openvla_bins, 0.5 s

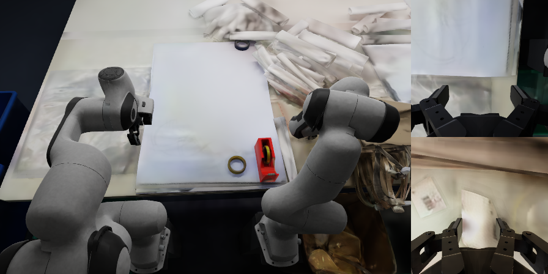R 550 -21 1240, 26 46 85, 11 86 -50, 46. L -264 -14 925, -1 50 87, 3 87 -50, 85. Camera 1096, -1 -50 -87

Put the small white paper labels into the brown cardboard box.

113 115 74 126 125 138 17 128 128 128 128 128 128 255
